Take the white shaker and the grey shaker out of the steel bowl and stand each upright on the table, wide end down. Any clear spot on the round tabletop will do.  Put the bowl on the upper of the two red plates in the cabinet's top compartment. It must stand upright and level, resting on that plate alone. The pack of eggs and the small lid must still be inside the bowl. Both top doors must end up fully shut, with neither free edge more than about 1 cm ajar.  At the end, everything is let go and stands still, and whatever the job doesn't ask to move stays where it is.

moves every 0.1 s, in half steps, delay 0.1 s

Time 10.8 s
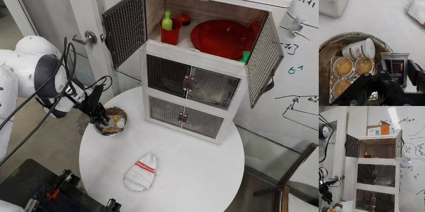C553 R436741407558581487494488401034e418593348

hold
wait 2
R490484486514522492490
R478470472527546487490
R465470454542568479490
R456470439550580473490
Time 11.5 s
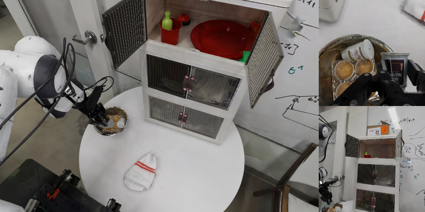C553 R433741405559579484471503404034e415593348

R459478434556586467490
R464484433560588465490
R475488439564588462490
R480492445565588461490
R486494451568586460490
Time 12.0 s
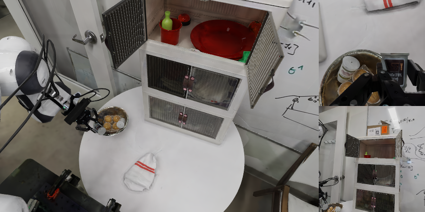C553 R425741395565573478431544443034e404593347

R486500455568584460490
R486508458572580458490
R487512461573578456490
R487516464575576455490
R488518466577574456490
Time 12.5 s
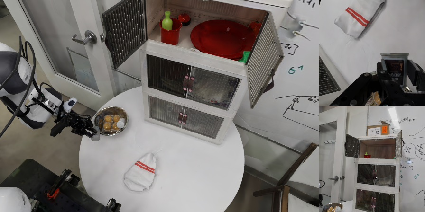C553 R420743387571566474433574508034e393596345

R489520472580572456490
R491522477581570454490
R489526479583568455490
R488530481585566455490
R488538481587564456490
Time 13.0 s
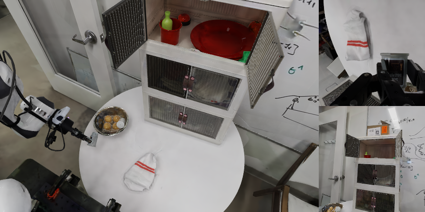C553 R416748380576560473472567569034e381603341

R488542481589562457490
R489554484590558458490
R491562485593556457490
R494572491587550460490
R497578498579544465490
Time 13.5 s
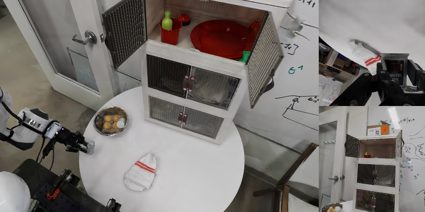C553 R413758374581554475516520597034e371616336

R502570508554528475490
R508558514533514485490
R510544518516506493490e498566477
R509532520508504498490e498550480
R506516520
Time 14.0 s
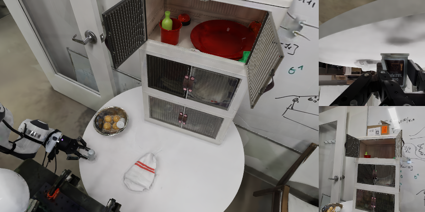C553 R413768374582552477527501596034e368628331

R503508518
R502504515498496499540
R504500512498496499540
R505498510498498499540
R505498508498498499539
